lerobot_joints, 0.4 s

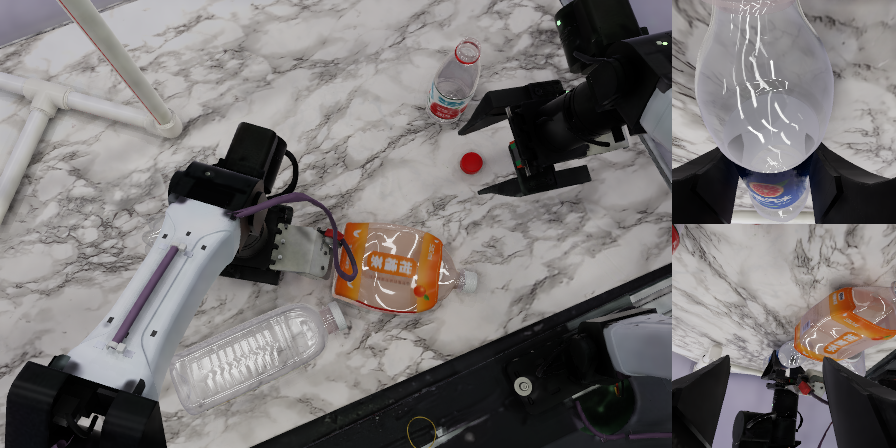R joints -10 84 63 -62 -18 88, 280 -265 135, 16 30 -94, -98 15 -12, 74. L joints -40 124 94 -60 0 82, 333 70 29, 0 1 -100, -84 55 1, 50. Camera 135 -3 777, 22 -10 -97, -41 -91 0
{"right_j1.pos": -10.4, "right_j2.pos": 84.5, "right_j3.pos": 63.3, "right_j4.pos": -62.5, "right_j5.pos": -18.4, "right_j6.pos": 88.1, "right_grip.pos": 83, "left_j1.pos": -40.2, "left_j2.pos": 124.3, "left_j3.pos": 94.0, "left_j4.pos": -59.7, "left_j5.pos": -0.1, "left_j6.pos": 82.1, "left_grip.pos": 56}

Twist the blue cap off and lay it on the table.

{"right_j1.pos": -6.6, "right_j2.pos": 83.2, "right_j3.pos": 64.4, "right_j4.pos": -61.7, "right_j5.pos": -20.0, "right_j6.pos": 89.8, "right_grip.pos": 83, "left_j1.pos": -38.9, "left_j2.pos": 108.2, "left_j3.pos": 81.0, "left_j4.pos": -43.5, "left_j5.pos": 1.1, "left_j6.pos": 74.7, "left_grip.pos": 8}
